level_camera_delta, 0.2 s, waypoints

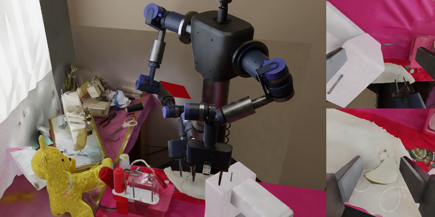R 115 1298 1331, 7 79 -61, -99 0 -11, 46. L 166 1025 1020, 0 100 -1, -97 1 22, 90. Camera 1359, 0 56 83, 100 0 0

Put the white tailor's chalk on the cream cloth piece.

R520507482500494499497 L500500500
